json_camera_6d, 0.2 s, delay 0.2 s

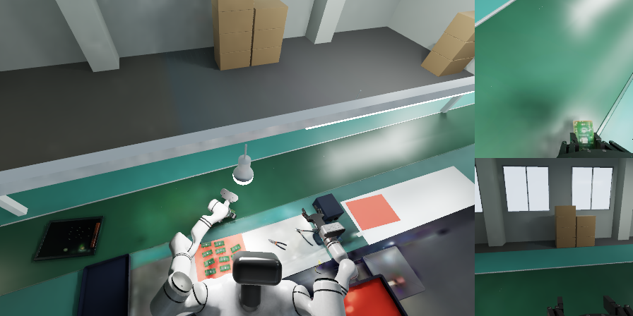R 377 270 1124, -23 -56 79, 97 -16 17, 64. L -39 332 1278, 17 33 93, 86 42 -31, 27. Camera 1262, 3 -62 -78
{"right": {"position": [0.377, 0.270, 1.124], "rotation": [-0.028, -0.811, -0.584, 0.973, -0.155, 0.169], "gripper": 0.064}, "left": {"position": [-0.039, 0.332, 1.278], "rotation": [0.487, -0.847, 0.211, 0.856, 0.417, -0.305], "gripper": 0.027}}

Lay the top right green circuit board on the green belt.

{"right": {"position": [0.377, 0.270, 1.124], "rotation": [-0.028, -0.811, -0.584, 0.973, -0.155, 0.169], "gripper": 0.064}, "left": {"position": [-0.040, 0.332, 1.324], "rotation": [0.356, -0.902, 0.245, 0.929, 0.312, -0.201], "gripper": 0.000}}
